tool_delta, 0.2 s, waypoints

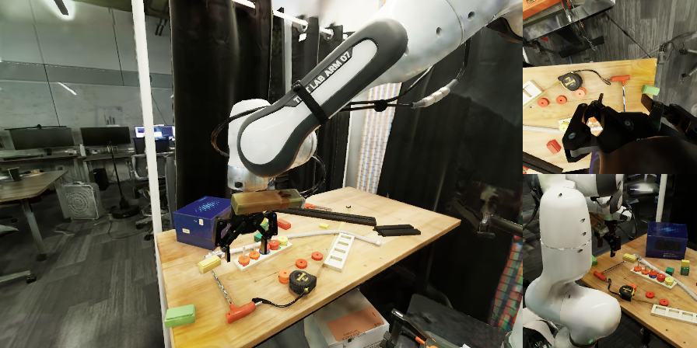R -41 307 433, -5 100 -7, -91 -7 -41, 82. Camera 448, 0 24 97, 100 2 0

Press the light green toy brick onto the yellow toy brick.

R466614557504497514500
